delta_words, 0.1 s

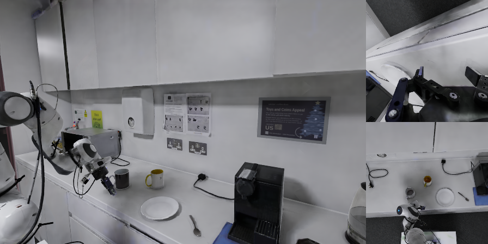R -378 519 913, 52 85 -10, -48 38 79, 88. Camera 562, 0 14 99, 100 1 0

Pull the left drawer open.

R left 56 down 2 away 9 tipnear 4 ccw 23 tipleft 1 close 1
